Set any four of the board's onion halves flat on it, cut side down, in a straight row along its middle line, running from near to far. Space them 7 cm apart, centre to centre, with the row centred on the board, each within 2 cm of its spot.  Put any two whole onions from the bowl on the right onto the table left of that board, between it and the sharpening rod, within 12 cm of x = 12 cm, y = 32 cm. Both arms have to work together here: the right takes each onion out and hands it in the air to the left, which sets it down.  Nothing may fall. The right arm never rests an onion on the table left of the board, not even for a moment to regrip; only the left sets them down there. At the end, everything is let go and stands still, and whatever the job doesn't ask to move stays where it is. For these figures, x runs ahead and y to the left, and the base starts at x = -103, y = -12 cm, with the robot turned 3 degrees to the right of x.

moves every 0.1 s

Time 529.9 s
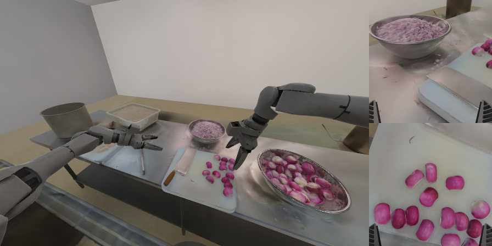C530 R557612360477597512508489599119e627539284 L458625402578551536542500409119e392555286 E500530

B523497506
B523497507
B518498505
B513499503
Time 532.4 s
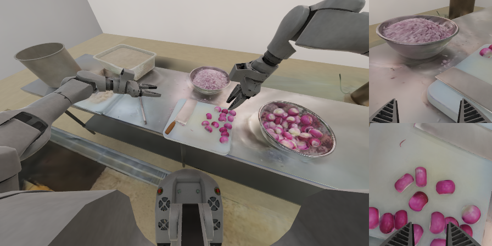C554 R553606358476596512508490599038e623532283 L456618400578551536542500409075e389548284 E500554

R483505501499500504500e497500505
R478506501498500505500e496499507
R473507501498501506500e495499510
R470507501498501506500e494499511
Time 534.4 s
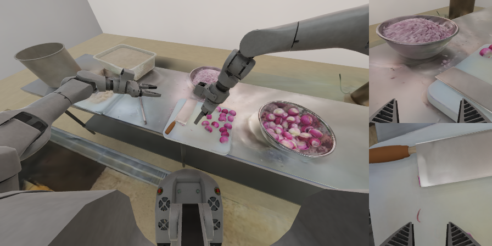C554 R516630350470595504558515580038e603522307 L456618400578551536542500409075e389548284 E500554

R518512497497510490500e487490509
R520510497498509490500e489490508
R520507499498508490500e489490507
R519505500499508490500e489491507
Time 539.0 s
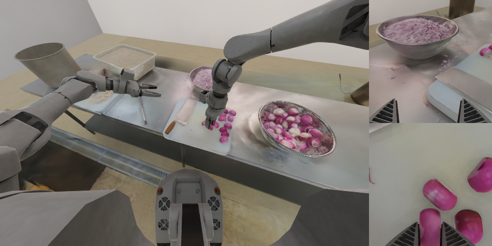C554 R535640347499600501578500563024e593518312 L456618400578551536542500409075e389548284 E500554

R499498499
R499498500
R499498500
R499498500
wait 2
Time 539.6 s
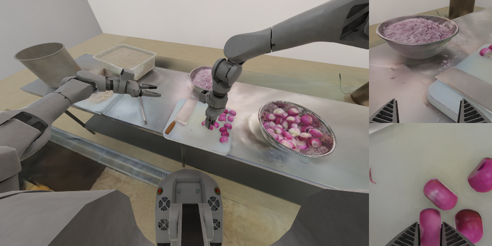C554 R535639347499600501578500563024e592517313 L456618400578551536542500409075e389548284 E500554

R486500495e494500503
R457502484501500501500e478501510
R437505472e466503514
R449505471e469503512
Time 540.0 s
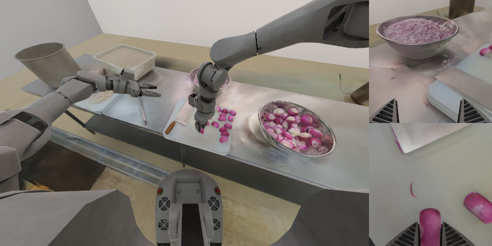C554 R519639340499600502578500563024e586518316 L456618400578551536542500409075e389548284 E500554

R477504485e484502506
R494502496
R499502500
hold
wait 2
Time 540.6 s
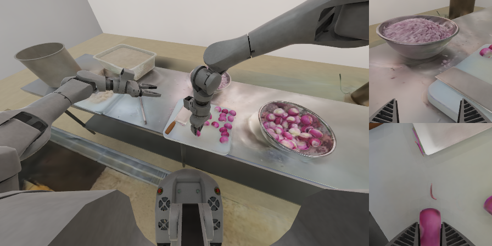C554 R515640337499600502578500563024e582518317 L456618400578551536542500409075e389548284 E500554

hold
R499506501499500500500
R499511502
R500513502
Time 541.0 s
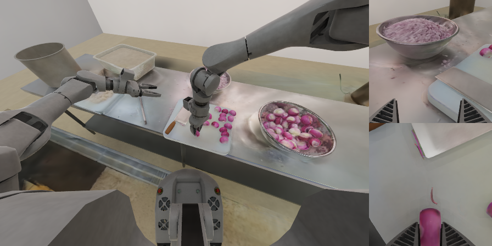C554 R514643338498600501578501563024e582520317 L456618400578551536542500409075e389548284 E500554

R501510500
R502507499
R502504500499499499514
R502501500499500499512
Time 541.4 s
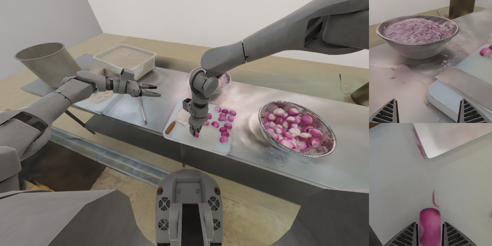C554 R514645338498600501577501563031e581521318 L456618400578551536542500409075e389548284 E500554

R503495500500500499508
R503489499
R503485500
R502485500
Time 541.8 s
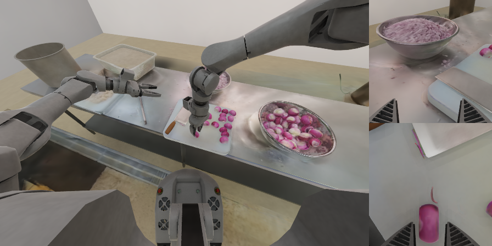C554 R515641338499600501578500563035e581518317 L456618400578551536542500409075e389548284 E500554

R501484500500500500516e500483499
R501484500500499500516e500482499
R502488501500499500509
R502495500
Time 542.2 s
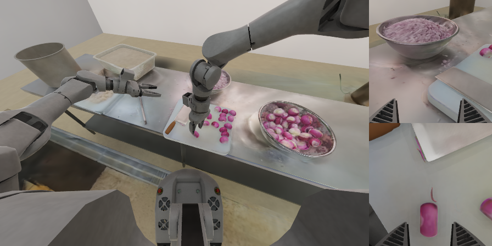C554 R514636338498600501577501564050e581514317 L456618400578551536542500409075e389548284 E500554

R502499498
R502499499
R502499499
R502500499
R502500499
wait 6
R502500503e501499500
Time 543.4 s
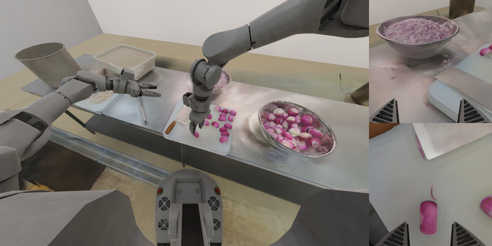C554 R515636338498600500577501564050e581513317 L456618400578551536542500409075e389548284 E500554

R508501510501499501500e506497498
R517501521502496502500e512495496
R527500527503495502500e517494493
R537499529502495501500e520493492
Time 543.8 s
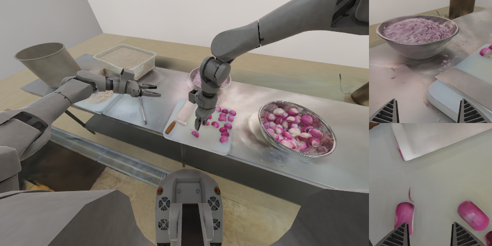C554 R521636345496600502574501567050e585512316 L456618400578551536542500409075e389548284 E500554

R544498526501495500500e521493491
R549497522500495499500e521493490
R547496516499496498500e518494490
R540496511499498498500e514496492
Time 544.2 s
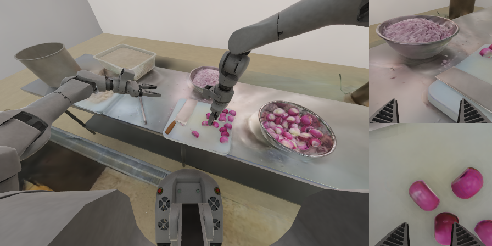C554 R541636353497600501569501573050e593509312 L456618400578551536542500409075e389548284 E500554

R526497507e509497495
R511499504e504499498
R502499503
R500500502
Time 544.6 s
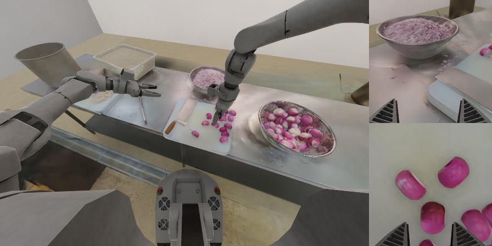C554 R546635354498600501569501573050e595508310 L456618400578551536542500409075e389548284 E500554

R501500502
hold
R500500502
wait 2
R500506502501499499500
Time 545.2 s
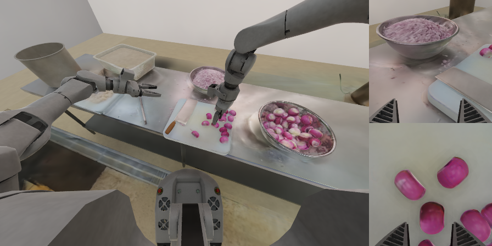C554 R546635355498600501568501573050e595509310 L456618400578551536542500409075e389548284 E500554

R500512503
R499512502
R499513501
R499515500
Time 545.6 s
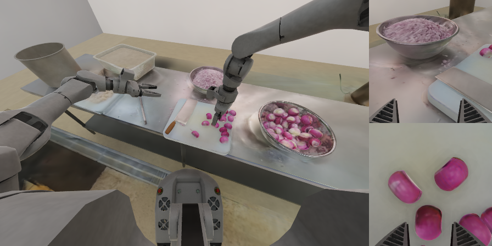C554 R546639356499600502568499573050e595511311 L456618400578551536542500409075e389548284 E500554

R499516499
R499515499
R499513500
R499508500
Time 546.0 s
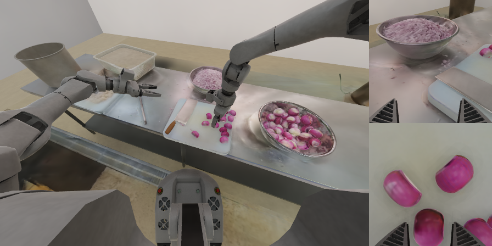C554 R546644355499600502568500573050e594514312 L456618400578551536542500409075e389548284 E500554

R499504500500500500495
R500502500500500500495
R500502500500500500491
R500502500500500500491
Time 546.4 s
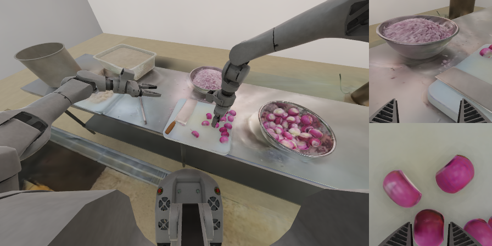C554 R546645355499600501568500574040e594514312 L456618400578551536542500409075e389548284 E500554

R499502500500500500491
R499501500500500500491
R500501500500500500491
R500501500500500500495
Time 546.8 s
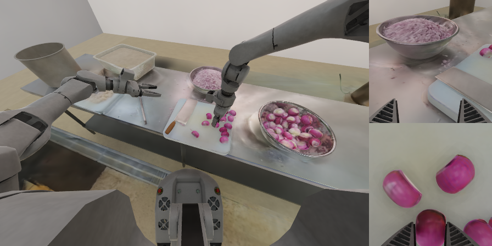C554 R546645355499600501568500574035e594514312 L456618400578551536542500409075e389548284 E500554

R500501500500500500495
R500495500500500500495
R499488500500500500506
R499484499
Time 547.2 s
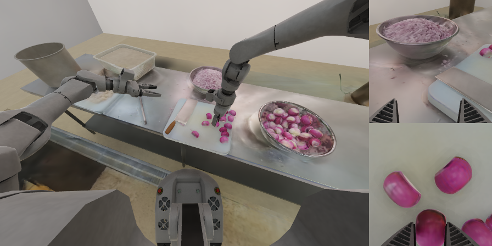C554 R546643356499600502568499574035e594513312 L456618400578551536542500409075e389548284 E500554

R500483498
R499483499
R498482499
R497486499
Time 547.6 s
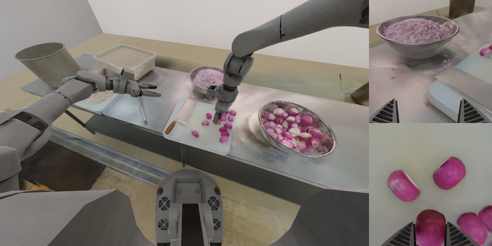C554 R547637356500600502568499573035e594510311 L456618400578551536542500409075e389548284 E500554

R497492499
R497496498
R497497497
R497497497
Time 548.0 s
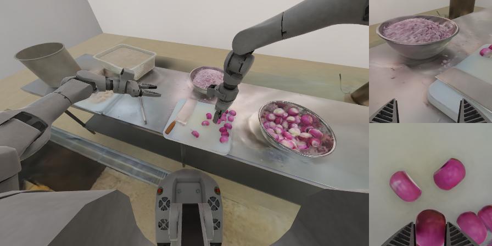C554 R546636356499600502568499574035e594509311 L456618400578551536542500409075e389548284 E500554

R499498499
hold
R499500503e499500501
R496501511501499501500e495502503
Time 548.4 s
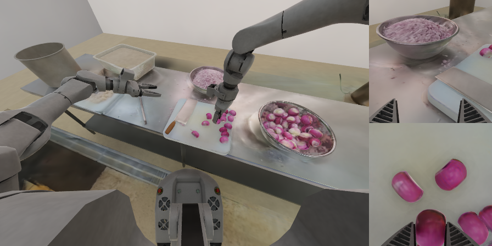C554 R546635356499600501568500574035e594509311 L456618400578551536542500409075e389548284 E500554

R493502522502496501500e490505506
R489504530502495501500e484509509
R487505534502494501500e480512511
R487505536502492501500e477514511
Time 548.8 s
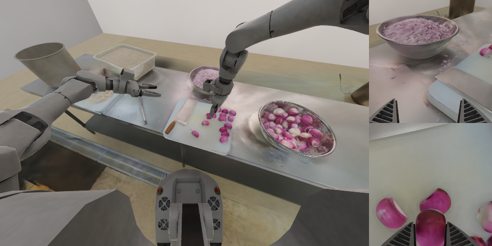C554 R541636369496600504562499579035e587512315 L456618400578551536542500409075e389548284 E500554

R485504535501492500500e474516511
R483503533500493500500e471518511
R485503527499493499500e471519509
R488503522499493499500e473519507
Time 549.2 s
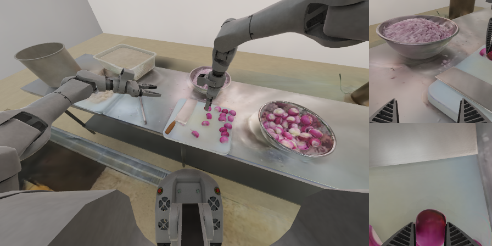C554 R534636382496600504553499585035e577518318 L456618400578551536542500409075e389548284 E500554

R489502517498494499500e474518505
R490502513498496498500e476516504
R490501509498497498500e479514503
R494502504498497499500e485511501
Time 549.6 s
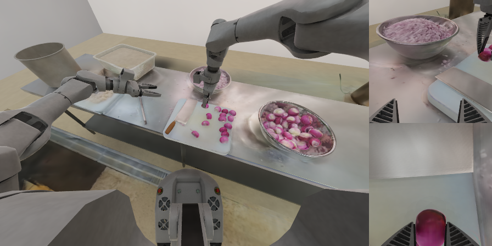C554 R531635387498600501548500588035e569524320 L456618400578551536542500409075e389548284 E500554

R497502502e492507500
R498502502e497504500
R499501501
hold
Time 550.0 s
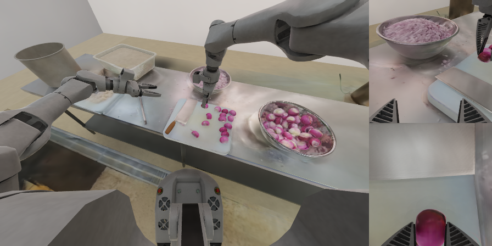C554 R530635387498600500547501588035e567526320 L456618400578551536542500409075e389548284 E500554

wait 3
R499507501
R499513502
R499515502
R500516501
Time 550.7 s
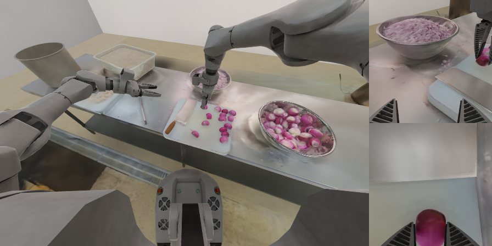C554 R530640388498600501547501588035e566529320 L456618400578551536542500409075e389548284 E500554

R501515501
R501514501
R502511500
R502508499
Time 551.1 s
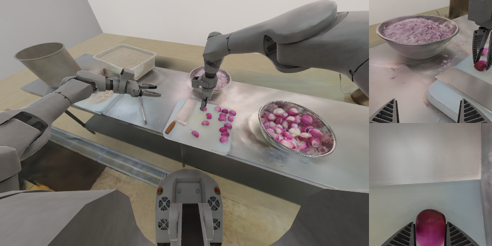C554 R529644389497600501547501588035e564532319 L456618400578551536542500409075e389548284 E500554

R502504499500500499514
R502501500500500499513
R503494500500500499508
R503488499
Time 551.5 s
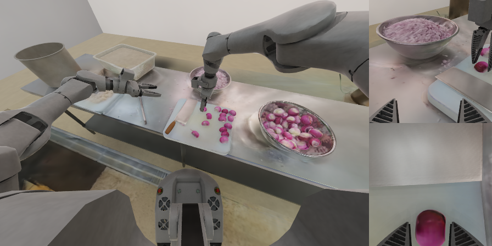C554 R529643389498600501546500589046e564531320 L456618400578551536542500409075e389548284 E500554

R504485499
R503486499
R501485499500501500521
R501484499500501500521
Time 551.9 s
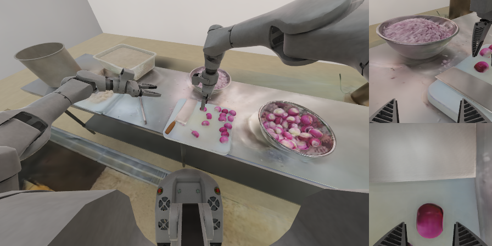C554 R530638389498600501546500589060e565528320 L456618400578551536542500409075e389548284 E500554

R501488500500501500511
R500494500
R499498498
R500499498
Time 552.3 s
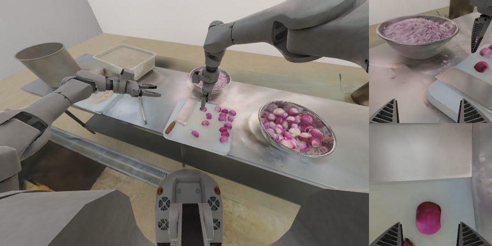C554 R530636389499600502547499588065e566526320 L456618400578551536542500409075e389548284 E500554

hold
hold
hold
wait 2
R500499502500499500500e499500500
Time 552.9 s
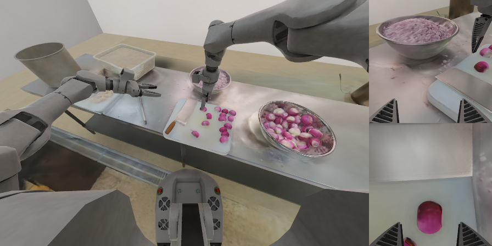C554 R530636388498600501547500588065e566526320 L456618400578551536542500409075e389548284 E500554

R500498508502496500500e500499500
R501497518505491499500e503497500
R501496523507486498500e505495500
R499495526509483498500e507493500
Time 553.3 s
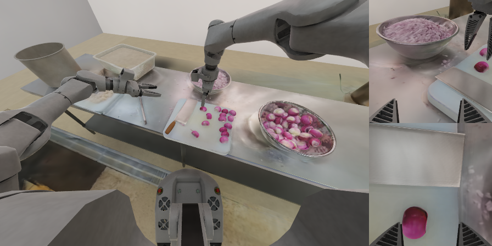C554 R529634394499600507537494593065e567525320 L456618400578551536542500409075e389548284 E500554

R495493528509479498500e510491499
R493491528510475498500e510490499
R487490523509472498500e512489499
R485490516508470497500e512488498
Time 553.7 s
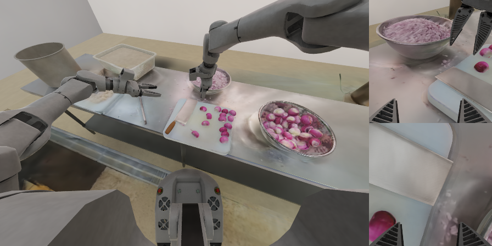C554 R523629406496598521498479598065e571520320 L456618400578551536542500409075e389548284 E500554

R482492507506467497500e513488498
R481495496505465497500e514487497
R482498485503465496500e514486497
R484501474501464495500e513487496
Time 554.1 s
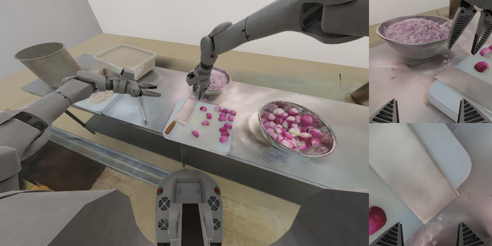C554 R514627402490596525451474583065e577515318 L456618400578551536542500409075e389548284 E500554

R489504465499464494500e513488496
R496507455497465494500e513488495
R504509449495466493500e513488495
R511510447494468493500e512489495
